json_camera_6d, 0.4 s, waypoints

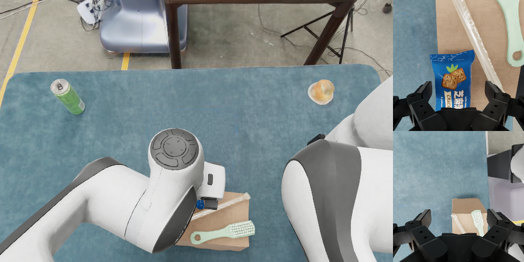R 218 109 527, -3 46 89, -11 88 -46, 85. L -34 166 676, -1 43 90, -10 90 -43, 80. Camera 864, 1 -40 -91
{"right": {"position": [0.218, 0.109, 0.527], "rotation": [0.994, 0.109, -0.022, -0.107, 0.881, -0.461], "gripper": 0.085}, "left": {"position": [-0.034, 0.166, 0.676], "rotation": [0.995, 0.097, -0.034, -0.102, 0.895, -0.433], "gripper": 0.080}}

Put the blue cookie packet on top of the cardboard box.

{"right": {"position": [0.218, 0.109, 0.527], "rotation": [0.994, 0.109, -0.022, -0.107, 0.880, -0.462], "gripper": 0.085}, "left": {"position": [-0.038, 0.141, 0.621], "rotation": [0.996, 0.083, -0.031, -0.089, 0.899, -0.429], "gripper": 0.085}}
